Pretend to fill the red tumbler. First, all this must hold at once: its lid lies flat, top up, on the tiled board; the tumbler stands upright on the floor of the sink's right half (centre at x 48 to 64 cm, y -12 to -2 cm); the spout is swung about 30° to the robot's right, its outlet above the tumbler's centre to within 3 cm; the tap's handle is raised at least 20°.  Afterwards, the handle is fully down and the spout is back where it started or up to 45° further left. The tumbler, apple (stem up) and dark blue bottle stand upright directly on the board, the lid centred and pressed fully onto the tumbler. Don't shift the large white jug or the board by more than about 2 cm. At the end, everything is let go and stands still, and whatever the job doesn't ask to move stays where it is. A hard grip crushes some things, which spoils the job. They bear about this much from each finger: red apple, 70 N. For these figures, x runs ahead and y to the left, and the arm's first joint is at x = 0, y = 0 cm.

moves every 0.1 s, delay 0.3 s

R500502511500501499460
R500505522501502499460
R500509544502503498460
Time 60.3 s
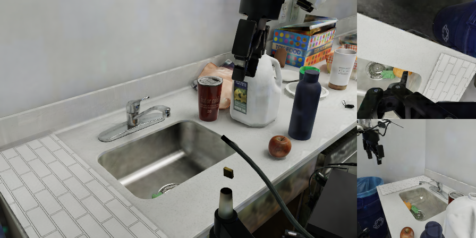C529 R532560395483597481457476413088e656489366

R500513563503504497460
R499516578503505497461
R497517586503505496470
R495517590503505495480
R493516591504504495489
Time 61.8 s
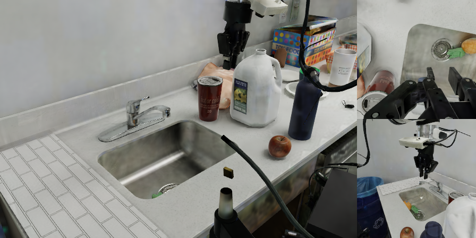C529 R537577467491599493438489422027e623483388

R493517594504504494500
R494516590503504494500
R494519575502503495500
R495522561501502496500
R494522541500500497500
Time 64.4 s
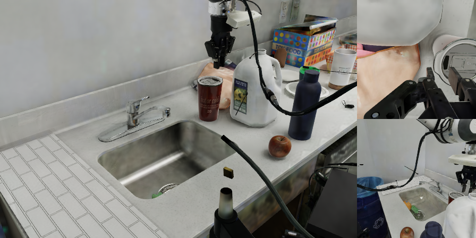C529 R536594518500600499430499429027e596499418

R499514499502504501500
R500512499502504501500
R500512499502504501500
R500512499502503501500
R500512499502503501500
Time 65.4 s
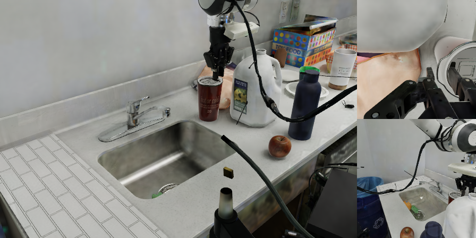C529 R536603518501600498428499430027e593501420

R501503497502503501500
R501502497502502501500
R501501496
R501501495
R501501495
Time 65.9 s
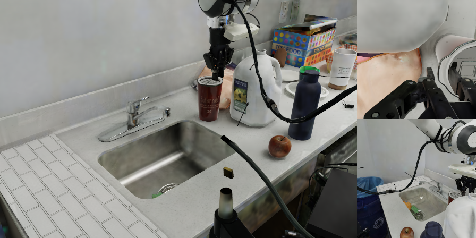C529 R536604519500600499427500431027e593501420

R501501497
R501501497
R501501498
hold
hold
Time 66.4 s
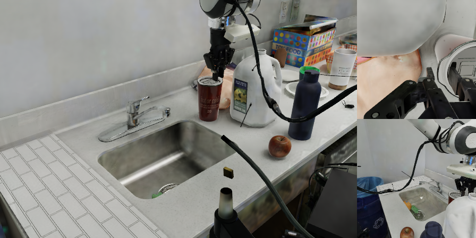C529 R536604518499600500427500432027e594500419

hold
R501501500500500499473
R501501500500500499473
R501501500499500499475
R502501501499500499484
R502501502499500499484
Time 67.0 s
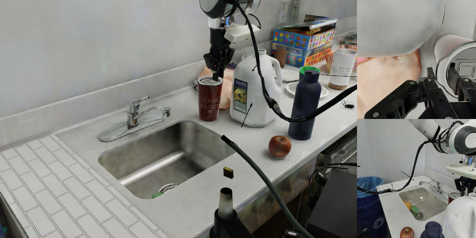C529 R536604517499600500427500432021e594500419

R502501502499500499484
R502501502
R502501502
R502501502
R502501502
R501501503
R500501503
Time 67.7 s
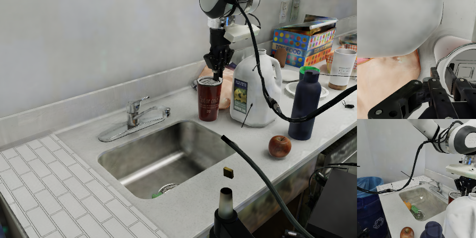C529 R536604517500600500427500432016e594500419

R499501503
R499501503
R499490503
R499479503
R493463490501499501490
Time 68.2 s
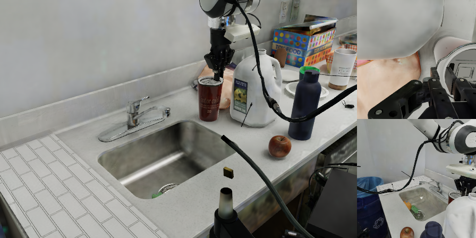C529 R536604517500600499427500432016e594500419

R485449478502498501490
R473449454502495502490
R464454432502493503490
R459463416501492503490
R462471408501492503490
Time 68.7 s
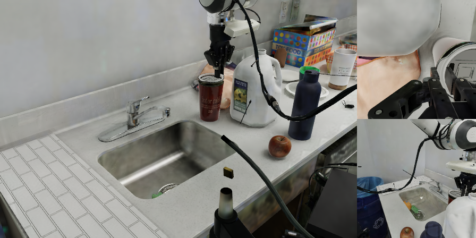C529 R536599515503600498428501431016e595499418

R466475407501492503490
R469476409501491503490
R470477410501491503490
R470479411502491504490
R470483411502492503490
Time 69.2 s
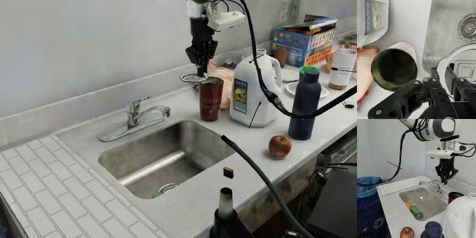C529 R519590489503600498436501423016e597493406

R470488412502492504490
R469495413501491504490
R469500415501491504490
R468508418502491504490
R467514420502491505490
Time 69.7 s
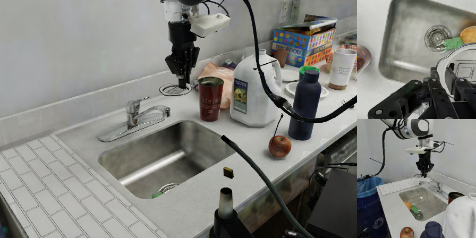C529 R504587458504600498445501416016e599489397

R467520422502491505490
R465525424502492505490
R464529426501492504490
R463531427501492504490
R462531427501492504490
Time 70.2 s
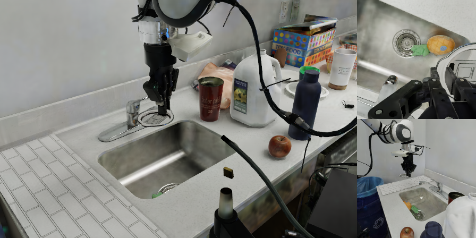C529 R491594428504600499456500410016e596489392

R459530427501492504490
R457528427501491505490
R455528427500491505490
R460532439500493504490
R464536450500495504490
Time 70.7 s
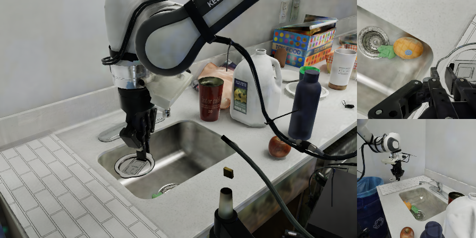C529 R480608401504600500466501406016e586494388

R472536468500497504490
R477533480500498504490
R482523488500499505490
R485513492500500505490
R487505493500500505490
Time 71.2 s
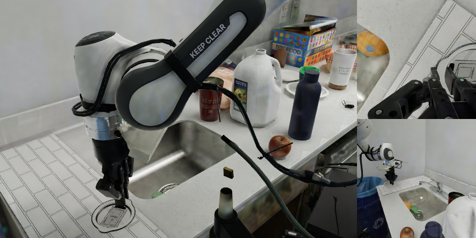C529 R471624382504600500474501403016e574502385

R488501493500500505490
R489500493500500505490
R489501493500500505490
R490501494500501505490
R490501494500501505490
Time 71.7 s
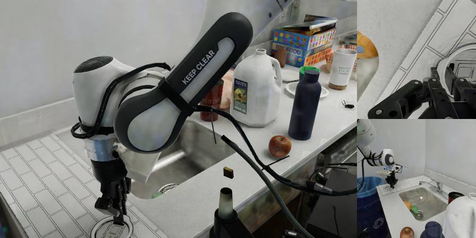C529 R469634381504600500475501403016e569507386

R490499494500500504490
R491498495500500504490
R491500495500500504490
R491501495500500504490
R492501495500500504490
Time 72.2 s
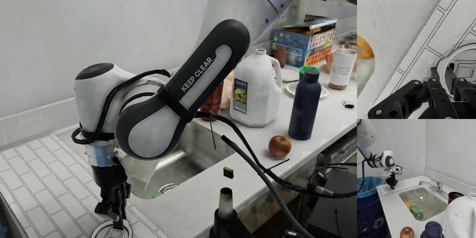C529 R469636381504600500475500403016e568508386

R492501495500500504490
R492501495500500504490
R493501495500500503490
R493501495500500503490
R495501495
R496500495
R497500496
R498500496
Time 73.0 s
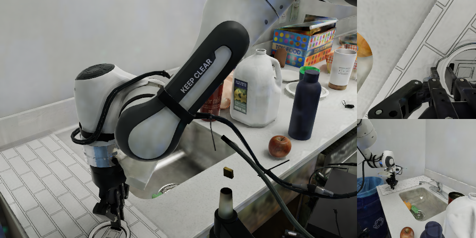C529 R468637381502600499475500403016e568508386

R498500497
R499500497
R499500498
hold
hold
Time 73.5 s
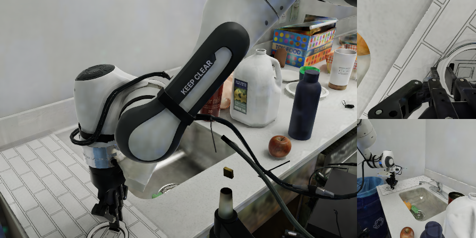C529 R467637380501600500475500403016e568508386

hold
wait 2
R500500500500500500514
R500500500500500500506
R500500500500500500506
hold
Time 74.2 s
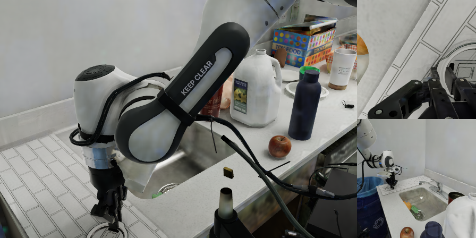C529 R467637380501600500475500403016e567508385

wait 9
R502489501
R502477501
R509459512500500500510
R516441523500500500510
R528436543499500501508
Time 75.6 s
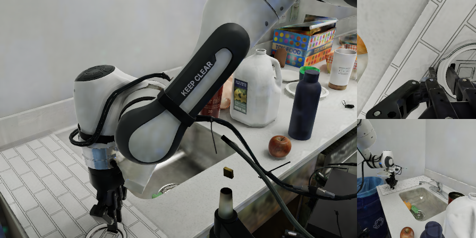C529 R466637380500600500475500403021e568508385

R542438558
R553446567497498501500
R560452570497497501500
R561455568497496501500
R561456565497496501500
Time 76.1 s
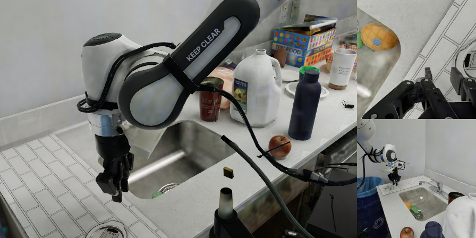C529 R471623393500600500472500404032e575501388

R560456562497496501500
R558457561497496502500
R556458562497497502500
R553460563497497502500
R549463565497497502500
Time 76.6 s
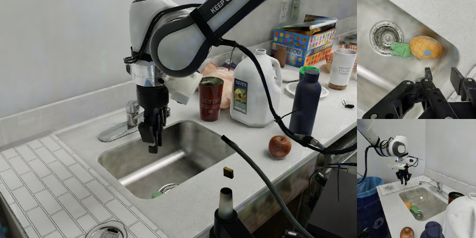C529 R489611421501600498473498404032e591492393

R545466567497496502500
R540470569497496502500
R535472571497496502500
R528474574497496502500
R522477577497496502500
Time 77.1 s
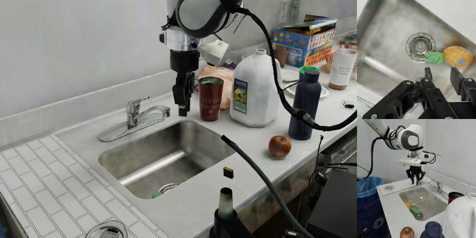C529 R507601449500600495473496404032e601488395

R517481580497496502500
R514484582497496502500
R512486584497496502500
R511486586497496502500
R509486584497497502500
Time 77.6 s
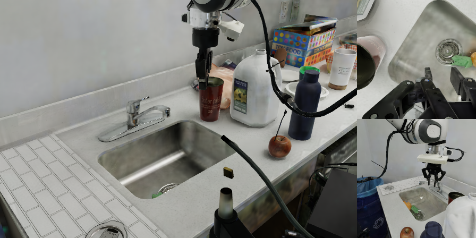C529 R521594478500600494474494404032e602489402

R508486582497497502500
R505490571497496502500
R502494562497496502500
R498501543498496503500
R494507528498497503500
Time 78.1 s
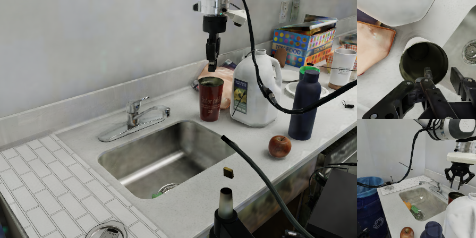C529 R530592507500600491475492404032e596497416

R493503514499497503500
R493497507499497502500
R494490504499497503500
R495486503499497503500
R496486502499497503500
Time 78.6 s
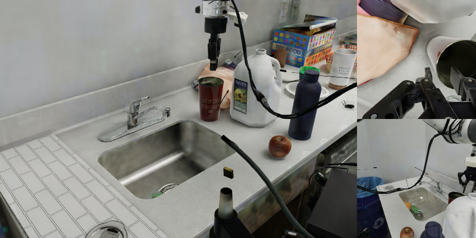C529 R532597520500599490475490404032e592506426

R496487502499498503500
R497490502500498503500
R499494501
R500497500
R500499498
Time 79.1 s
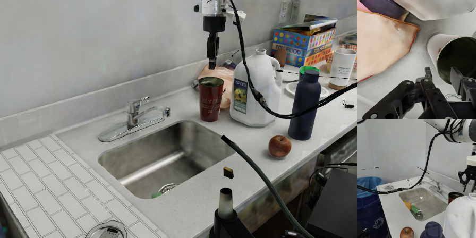C529 R531595521499599489477489403032e592507427

R500499498
R500499498
R500499498
R501499498
hold
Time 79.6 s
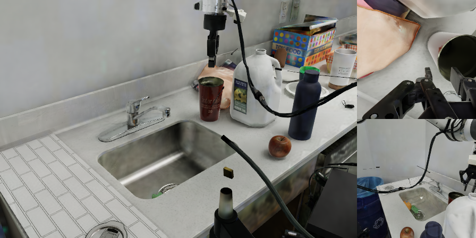C529 R530594522498599489478489403032e592507427

R501499499
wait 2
R502500499
R502501499
R502501499
R501501499
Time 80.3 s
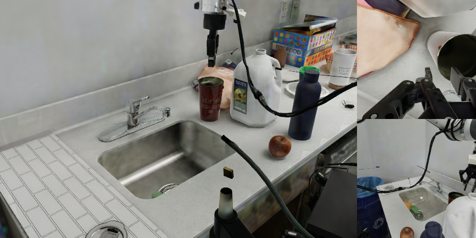C529 R530594522497599489479489403032e592506427

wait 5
R500508499
R500515498
R500522498
R500525498
R499526498
R499526499
